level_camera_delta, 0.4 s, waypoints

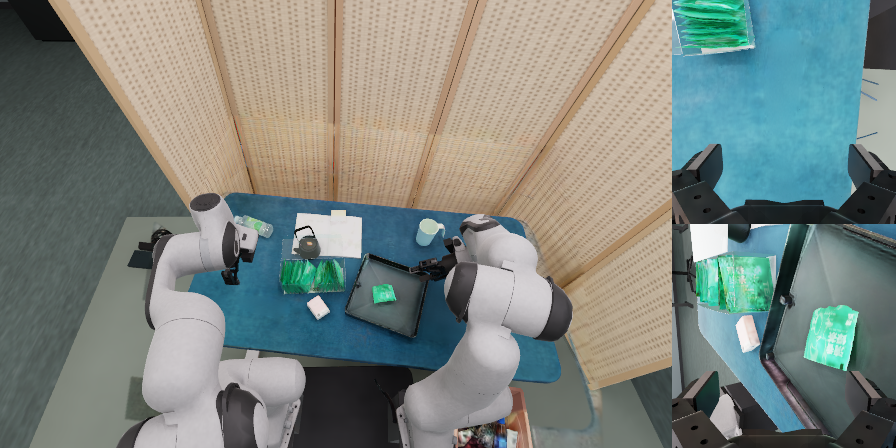R 305 1075 532, -82 57 -3, 57 82 5, 85. L -284 928 475, 2 100 -2, -8 -1 -100, 85. Camera 1233, 1 82 57, 100 -2 0

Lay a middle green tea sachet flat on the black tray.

R501497497497500499499 L500499500
